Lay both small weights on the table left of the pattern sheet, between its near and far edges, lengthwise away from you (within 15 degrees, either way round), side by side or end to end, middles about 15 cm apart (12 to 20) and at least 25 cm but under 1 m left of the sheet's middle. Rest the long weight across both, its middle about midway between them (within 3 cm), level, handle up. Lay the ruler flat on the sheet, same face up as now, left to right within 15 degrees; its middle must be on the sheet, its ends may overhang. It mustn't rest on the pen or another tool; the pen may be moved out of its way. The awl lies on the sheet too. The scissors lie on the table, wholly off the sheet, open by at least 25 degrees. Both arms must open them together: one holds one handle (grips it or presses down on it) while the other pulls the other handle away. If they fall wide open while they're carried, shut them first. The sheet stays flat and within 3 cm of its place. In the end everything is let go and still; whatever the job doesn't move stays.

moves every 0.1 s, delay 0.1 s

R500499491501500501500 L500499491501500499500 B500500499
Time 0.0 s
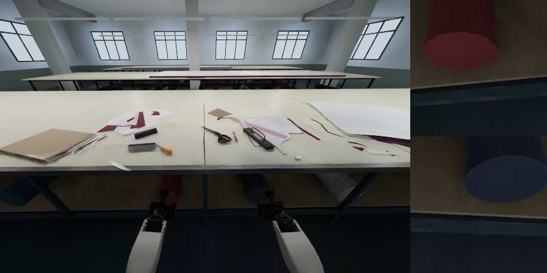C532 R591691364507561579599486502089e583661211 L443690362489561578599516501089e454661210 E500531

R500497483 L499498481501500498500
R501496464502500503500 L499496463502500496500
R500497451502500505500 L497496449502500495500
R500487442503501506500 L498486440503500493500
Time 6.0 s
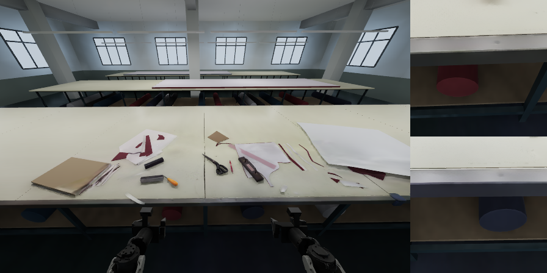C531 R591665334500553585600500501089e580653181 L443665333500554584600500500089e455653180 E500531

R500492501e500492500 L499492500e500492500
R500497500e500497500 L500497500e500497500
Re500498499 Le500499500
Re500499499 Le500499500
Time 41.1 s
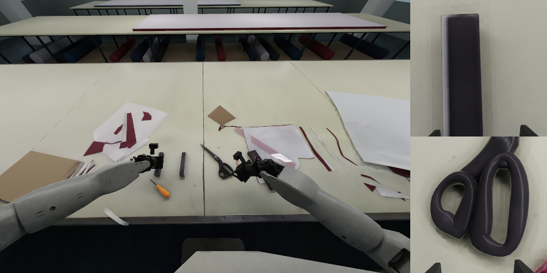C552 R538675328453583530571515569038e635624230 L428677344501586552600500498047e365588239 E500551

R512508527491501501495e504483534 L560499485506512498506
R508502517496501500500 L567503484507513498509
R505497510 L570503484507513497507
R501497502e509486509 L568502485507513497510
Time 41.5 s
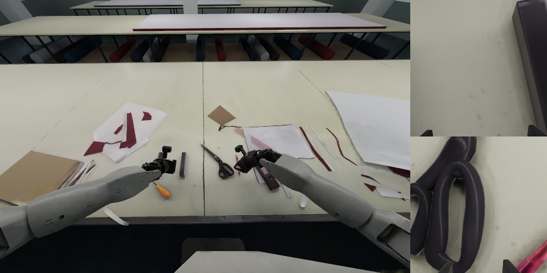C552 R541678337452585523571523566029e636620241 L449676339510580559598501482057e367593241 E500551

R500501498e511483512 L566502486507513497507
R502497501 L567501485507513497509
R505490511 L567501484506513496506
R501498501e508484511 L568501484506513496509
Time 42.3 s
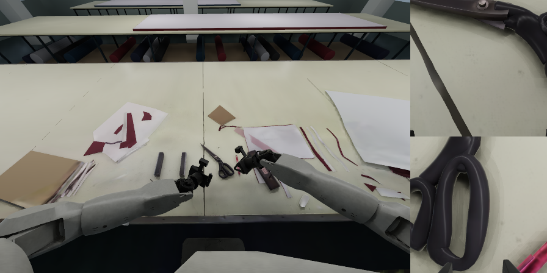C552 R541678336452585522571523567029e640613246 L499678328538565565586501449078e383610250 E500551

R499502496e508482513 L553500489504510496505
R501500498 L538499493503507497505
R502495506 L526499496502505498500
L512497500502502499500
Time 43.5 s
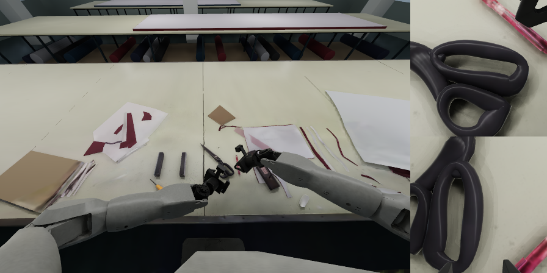C552 R541678336452585522571522567029e643607250 L520679323550559563578500437085e393617255 E500551

hold
hold
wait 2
R497506500 L501506503
R493513501499501500500 L501513507500499500500
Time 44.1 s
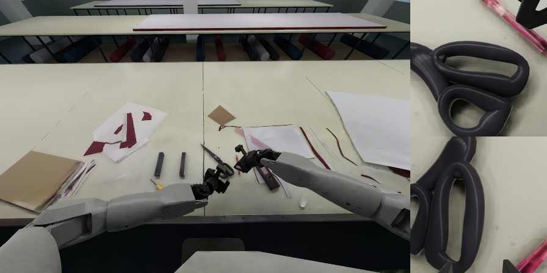C552 R541678336452585522571522567029e643608250 L519679323550559563578500438085e393618255 E500551

R490520502 L503519510
R484522502e488505513 L509519508
R485520502e489501514 L511515507
R488514505 L511512506
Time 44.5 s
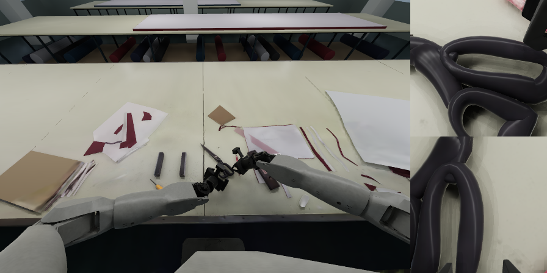C552 R538687336453586521572523566029e640610252 L520686328549559564579501439085e396619256 E500551

R491504511 L509509506
R491505507 L508507505
R494504502500500501495 L506503502499500499495
R497502500500500501495e499496505 L504500500499500499495
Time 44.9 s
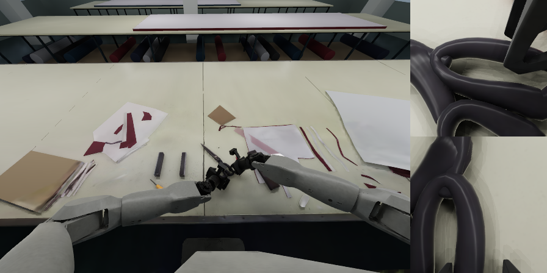C552 R535690339453585522572523565028e637611255 L522690330549559564579501439085e400621258 E500551

R498500499500499500490e501494505 L503500498499500499490
R500498500500499500490 L502500498500500499490
R500498501500500500490 L502500498500500500490
R500499500500500500491 L501499499500500500490
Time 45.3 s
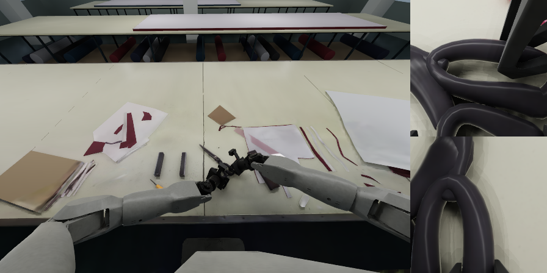C552 R535691338452585522572523566017e636610257 L523689330549559564579500439071e400622258 E500551

R499499499500500500492 L500499500500500500490
R499499499500500500495 L499499500500500500490
R499499499500500500495 L498499501500499500490
R499499500500500500505 L499499501500499500495
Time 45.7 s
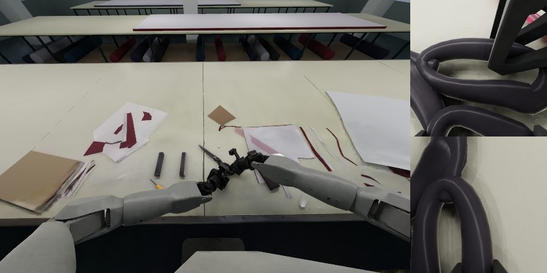C552 R535691339452585522572523566017e636610257 L524689330550559563578500438061e401622258 E500551

L499499501500500500495
L499499500500500500495
L499499501500500500505
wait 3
L497499499500503500500
L494499498500505500500
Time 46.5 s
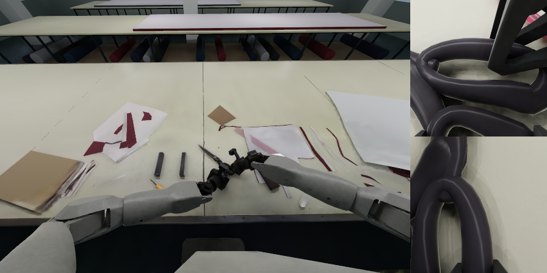C552 R535691339452585522572523566017e636610257 L524689330550559563578500438061e400622258 E500551

L490500497500508500500
L488499497500510501500
L485499497500512501500
L484498498500514500500
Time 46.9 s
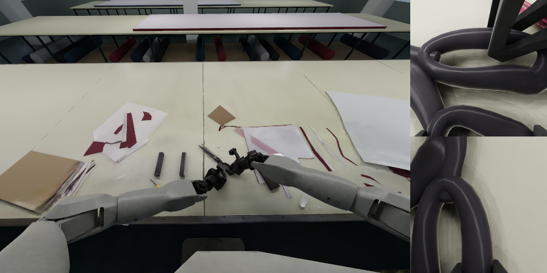C552 R535691339453585522572523565017e636610257 L521689329557558557571500429061e396618258 E500551

L483499499500515500500
L482499499500515500500
L482499500500515501500
L482499500499515501500e488488498
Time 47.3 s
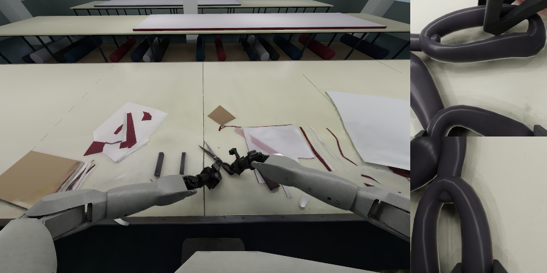C552 R535691339453585523572523565017e637610257 L515689328568558544554500416061e390611260 E500551

L483499502499514500500e491491497
L484500501500513500500
L486500501500512500500
L486499502500512501500
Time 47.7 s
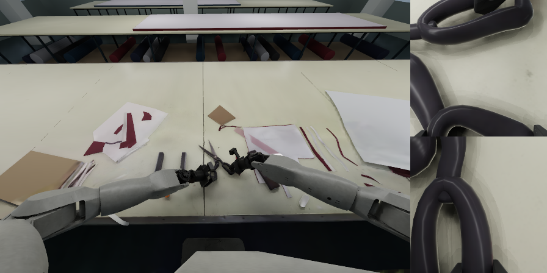C552 R535691339453585523572523565017e637610257 L509689328576558530537500407061e387607260 E500551

L489499503500509500500
L492500502500507500500e499499499
L495500502499504501500e500502497
L497500501
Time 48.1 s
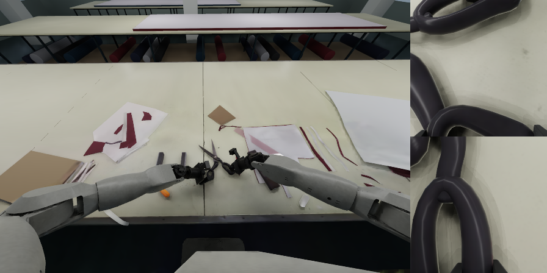C552 R535691339453585523572523565017e637610257 L506689329579559520524500403061e386605261 E500551

R500498499
R500498499
hold
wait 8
R499499500500500500514 L500500499500500500517
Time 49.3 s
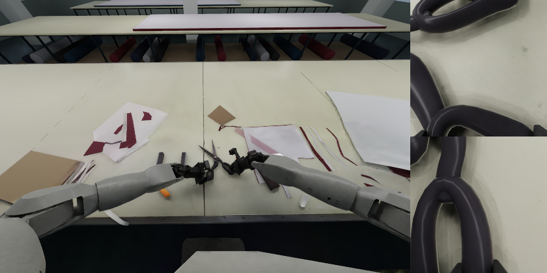C552 R535691339453585523572523565017e637610257 L505689329579559519524499403061e386606261 E500551

R499499500500500500508 L500500500500500500517
L501499499501500499512
R503501503 L502498498
R503501502 L502498497
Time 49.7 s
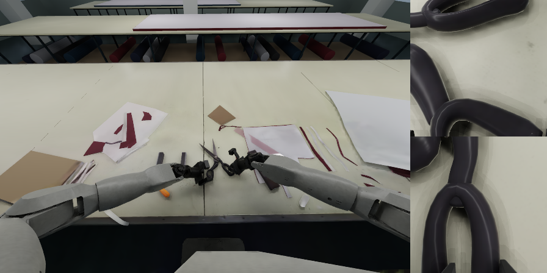C552 R534690339452585522572523566025e637610257 L505690329578559520525499403077e386606260 E500551

R502500501 L501498499
L501498500
R503492500 L496491499
R505484499 L492484497
R509470496 L481474495500501501500
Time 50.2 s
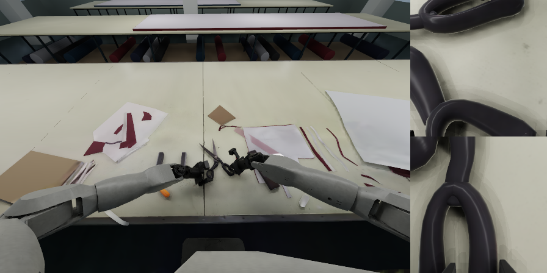C552 R535690338452585522572523566025e637609256 L504689328579559520525499403077e384605259 E500551

R514460496 L472468494500502501500
R527462496503503499500e528470489 L459472488501507502500
R537470495506507499500e532468481 L450482481501511503500
R551475491508511498509 L442488475500514504496
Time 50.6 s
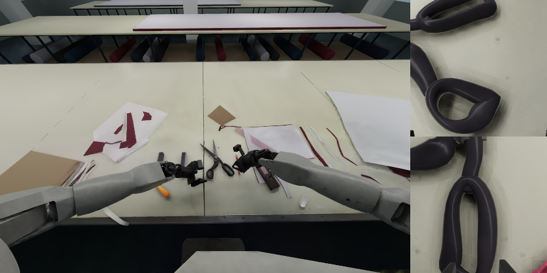C552 R540676336453584526573522564025e645603253 L494679322579560513517499401077e376596254 E500551

R559479486509513497509 L441489473500514504500
R563482482509514497512 L441488474501514503494
R564482481509514497507 L442487474501515503500
R544488486506510498500e522473468 L464491486501508502500
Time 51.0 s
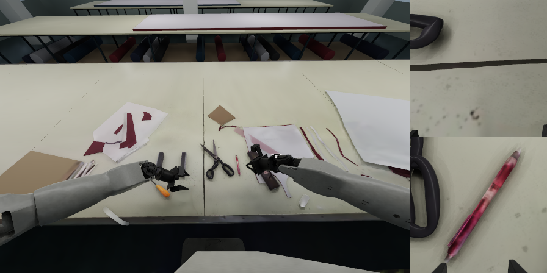C552 R560668333461581544584512553037e657591240 L471676310577563495495499400071e366585246 E500551

R546486486506510497506e520471468 L465491486501508502500e489486480
R549485486507511498506 L459489477501513502500e488484477
R536492485503507498500 L470494481500509502500
R538499488503508497506 L460497478500508503495
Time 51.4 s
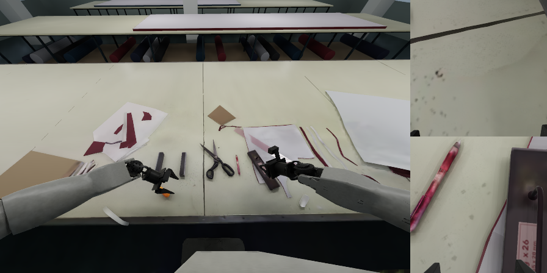C552 R577662329469577556591505542043e665580228 L457671303574565484479500402070e361579238 E500551

R537500490506510498506 L454494474501512503495
R529506489504507499500 L447489469501516503495
R523513490500503498500 L439489470501514504500
R510508497 L446489476502512503500
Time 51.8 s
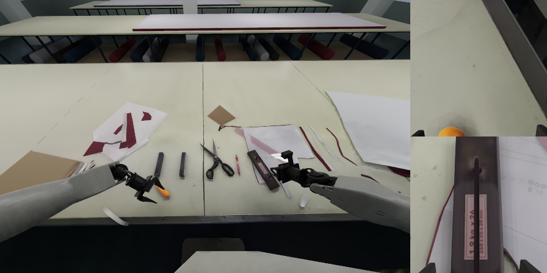C552 R589663326478574563595501532048e668573222 L439670291568568471461499408064e357572230 E500551

R501502499 L453491480502511503500
L467493485501508502500
L478495490501505501500
L490496496
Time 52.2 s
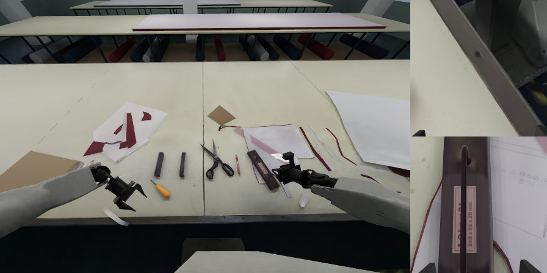C552 R591664326479574563595500532048e668573221 L422667283560570463449499414064e354565223 E500551

L497498500
L500498502
L501498502
L501498501
L501498501
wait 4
R497504505
R493509509500499500500
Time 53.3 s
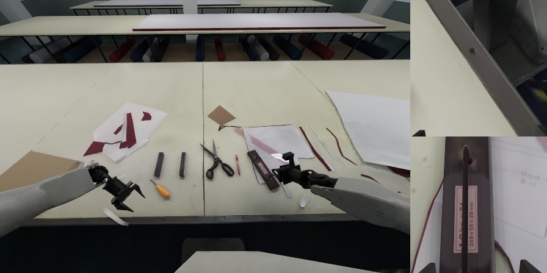C552 R591665325478574563595500532048e668574222 L421667283560571463447500415064e354564222 E500551

R486518518500498500491
R482523523500498500491
R483526524500499500494
R485523523
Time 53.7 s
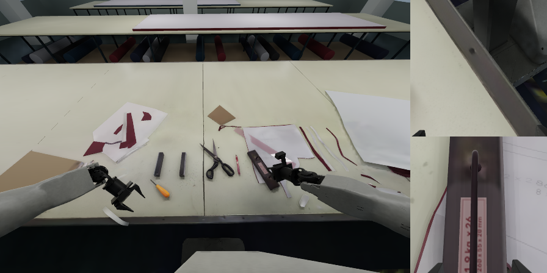C552 R586673332477574563594500534039e665582226 L421667283560571463447500415064e354564222 E500551

R491517519
R496513515
R498506508500500500460
R500501503500500500460
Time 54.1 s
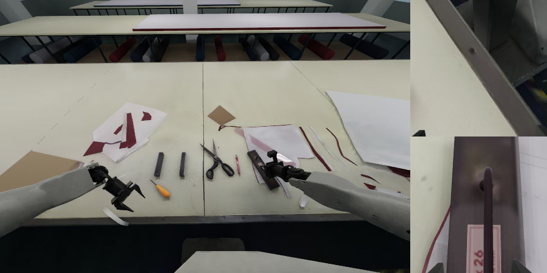C552 R582680338477574563594501534032e660590231 L421667283560571463447500415064e354564222 E500551

R502498501500501500475
R499498500500500500495
R499498500500500500495
R499498500500500500495
R499498500
R499498500
R499498500
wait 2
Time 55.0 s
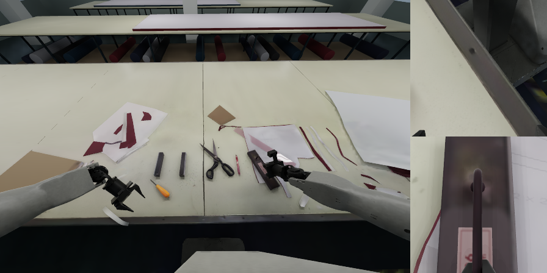C552 R583680339478574563594499533005e660591232 L421667283560571463447500415064e354564222 E500551

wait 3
R499493506
R498488512
R497477515
R497465519
R495449519503500501495
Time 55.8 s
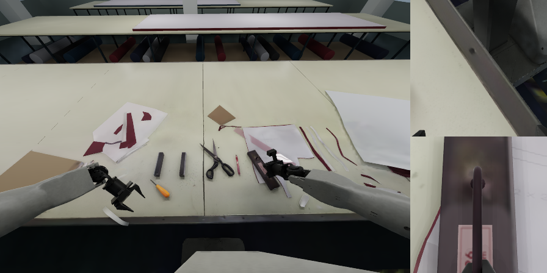C552 R583680338479578559594500534005e660590233 L421667283560571463447500415064e354564222 E500551

R492434520506500502495
R479431526509496502495
R467433533512492502495
R450446534512488502495
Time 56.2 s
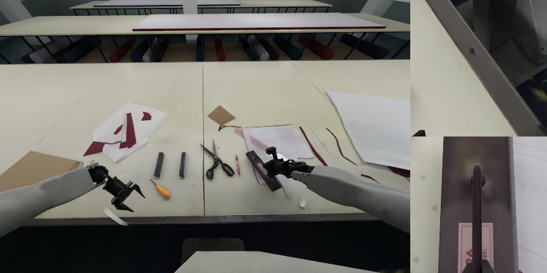C552 R578670335477582553592502538005e661588234 L421667283560571463447500415064e354564222 E500551

R434458528510486504495e480525525
R424465523508485505495e474531529
R421469519507485506495
R425470520507485505495
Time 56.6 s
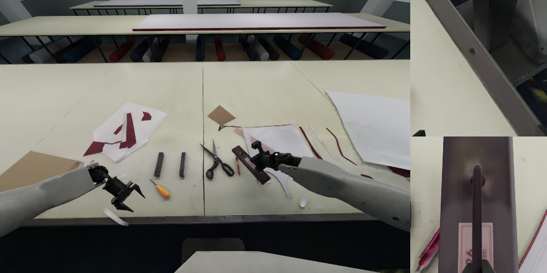C552 R556665338466580549583501556005e654596242 L421667283560571463447500415064e354564222 E500551

R430467525508486504495
R431462531510487504495
R429458532510487505495
R426457530509486506495
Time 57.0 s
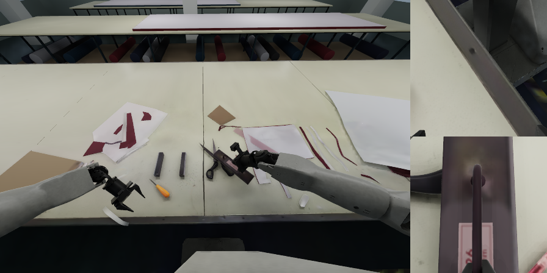C552 R532666338457581539569503572005e643605254 L421667283560571463447500415064e354564222 E500551

R423459525508485507495
R421461522508485507495
R422461522507486507495
R422460523507486506495e454488551
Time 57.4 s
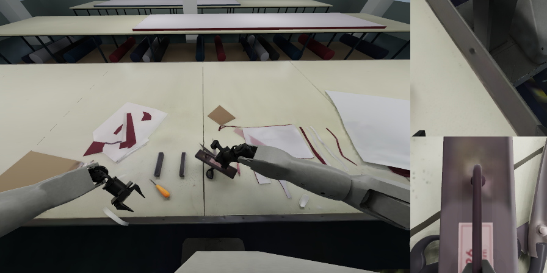C552 R507665339448581529553504585005e628608269 L421667283560571463447500415064e354564222 E500551

R422458525507485507495e452483552
R419455526508484507495
R416452527508485508495
R413452524508485509495
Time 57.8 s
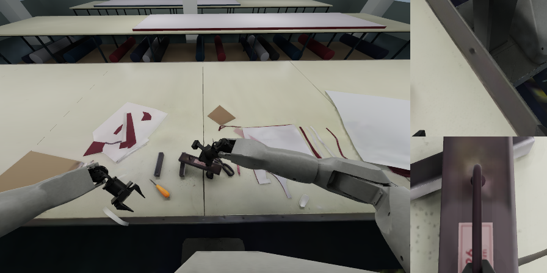C552 R485666341444581517535504594005e612606284 L421667283560571463447500415064e354564222 E500551

R413454519506484509495
R413457516505484509495e435474538
R412458515504484508495e431473534
R417464516505484508495e431477527
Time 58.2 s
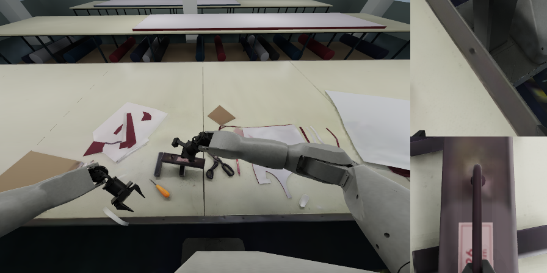C552 R460664343441580506516504599005e591602296 L421667283560571463447500415064e354564222 E500551

R421470517505483509495e429481520
R437481516504489509495e444492509
R453492513503494508495e458502501
R470495508502498507495
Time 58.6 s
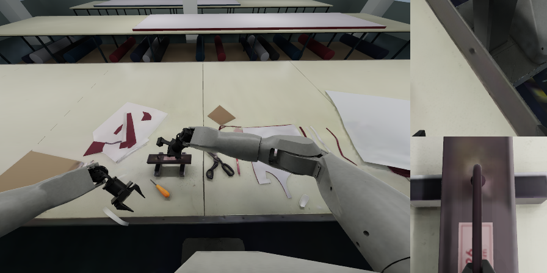C552 R441666346438579498500502600005e572599301 L421667283560571463447500415064e354564222 E500551

R482495505501500506495
R489492504501500506495
R490487507502500507495
R495491505502500507495e503509493
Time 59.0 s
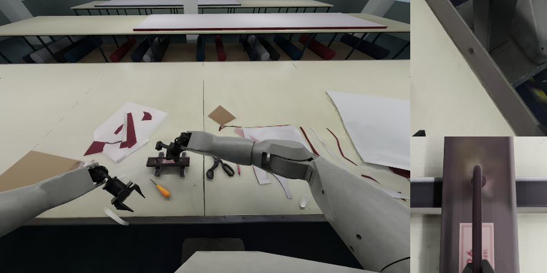C552 R439673345438578497499503600005e567603299 L421667283560571463447500415064e354564222 E500551

R500497502502500506495e507513491
R504502500501500505495
R507505499
R506505500
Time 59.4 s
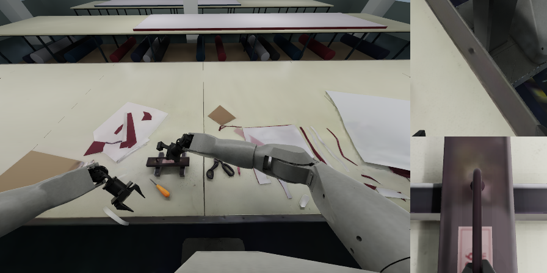C552 R439673345434575499498500600005e569606297 L421667283560571463447500415064e354564222 E500551

R504502501
R503501502
R503501502
R503501502
R503501502
R503501502
R503500502
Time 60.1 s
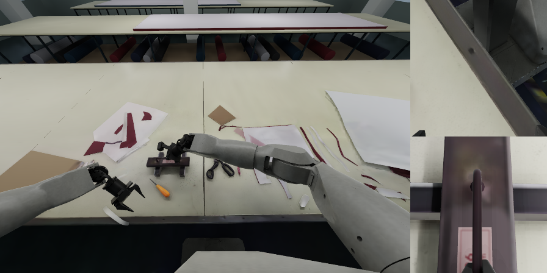C552 R439673345433574499498499600005e570606297 L421667283560571463447500415064e354564222 E500551

R503500502
R502501501
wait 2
R501500500500500499525
R501499501500500500525
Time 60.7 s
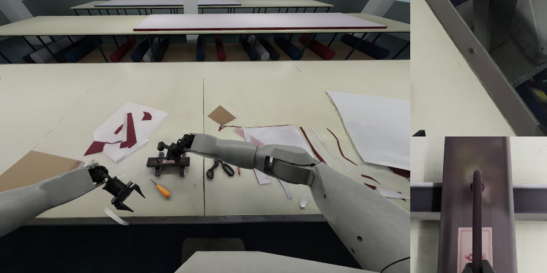C552 R439673345433574498497500600007e570607297 L421667283560571463447500415064e354564222 E500551

R500499501500501500520
R498498500
R497498499
R498499499
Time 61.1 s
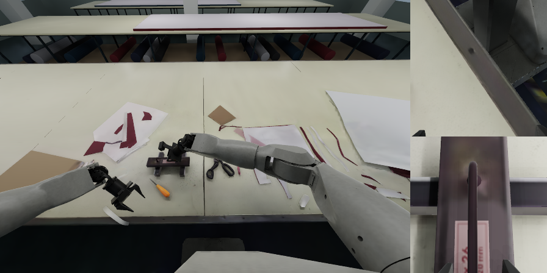C552 R441673346433574499498500600029e571607297 L421667283560571463447500415064e354564222 E500551

hold
R503491499
R507483499
R520474503500501500500
R534472509501502498500
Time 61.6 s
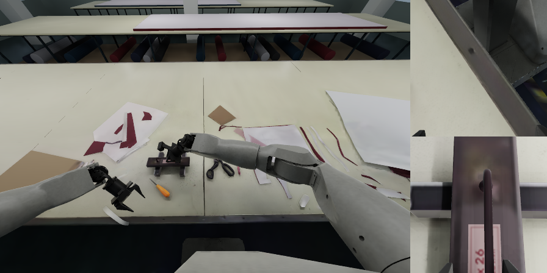C552 R441670343433574497498501600029e574606297 L421667283560571463447500415064e354564222 E500551

R552480518501506496505
R562490522501509495505e548496493
R568500521500510494506e549499488
R569506518499510494500
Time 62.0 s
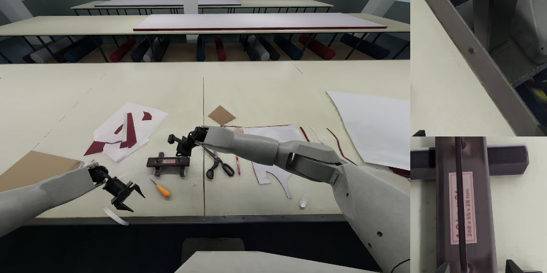C552 R459661350436577504506500600033e588602297 L421667283560571463447500415064e354564222 E500551

R569508515498509494506
R567504516498509494500
R567501519499510494506 L501499507500500500495
R567500519499510495500 L501499514500500500495
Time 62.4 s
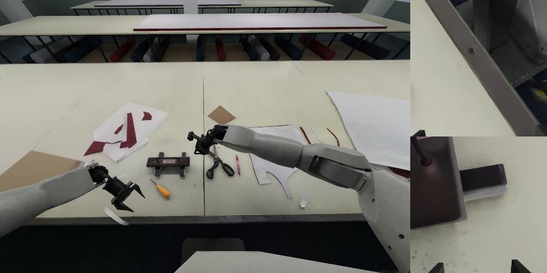C552 R485665355444582509518502598039e605601292 L420667283560571462447499415063e354565223 E500551

R566500517499510495506 L503499528500500500495
R568501518498510494500 L506499539
R567501518498510494506 L508501551501500500495
R567501518498509495500 L509503555
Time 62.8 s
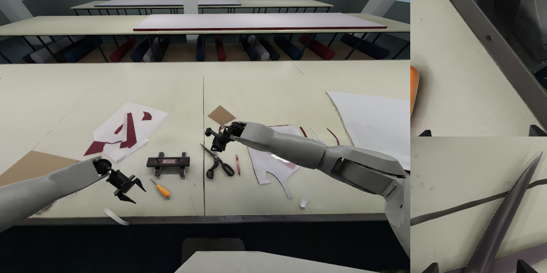C552 R510666361451586514532502595046e619597286 L420667293559571462447499415056e356569229 E500551

R567499519498509495505 L508508549500500499495
R567497519498510495500 L508511542
R568497520498510495506 L506513527
R567498518498510495505 L504512515
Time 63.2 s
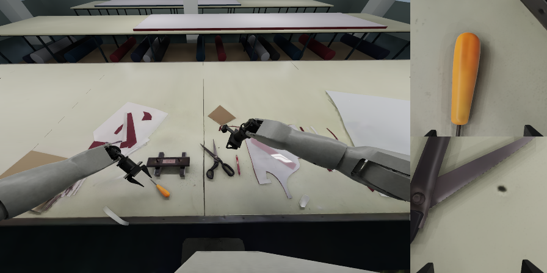C552 R534667367459590517543503590051e629593281 L422670311560571462448499415051e361576242 E500551

R568499519498510495506 L503506506
R566499518497510496500 L501503501
R567499518497510496505
R567498519497510495500e513481497
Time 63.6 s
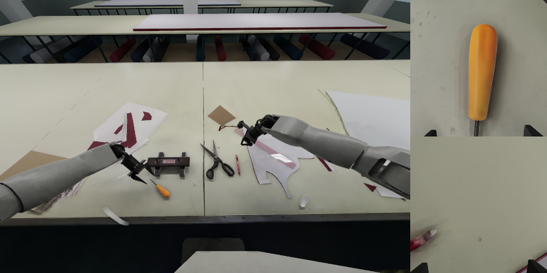C552 R559667374466592518554503584058e636588277 L424673314560570462447499415051e363579245 E500551

R567500518497509495506e511482498
R566498519497509496500
R559501519498509497505
R552508516498508496500
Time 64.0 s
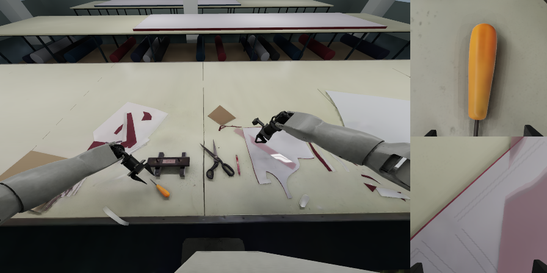C552 R584669380474595517565505576064e639584276 L423673314560570462447499415051e363579245 E500551

R534513509498504498500
R518514505
R503508502
R498503501
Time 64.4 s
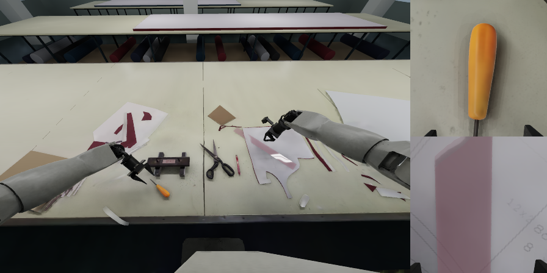C552 R598672384477596517570504572065e639583277 L423673314560570462447499415051e363579245 E500551

R498500500
hold
hold
hold
